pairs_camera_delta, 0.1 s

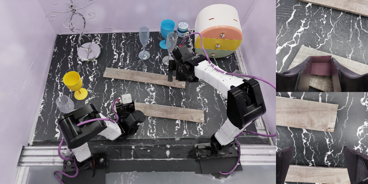R 216 -63 1008, 5 0 100, 100 4 -5, 90. L -69 63 1025, -20 -71 68, 98 -18 9, 36. Camera 962, -3 -47 -88

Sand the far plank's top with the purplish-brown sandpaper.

R: position x=-43 y=-22 z=+0 rotation rx=+3.5 ry=-10.6 rz=-13.2 grip=+1 | L: position x=-2 y=+6 z=+3 rotation rx=+1.0 ry=-0.3 rz=-0.3 grip=+18
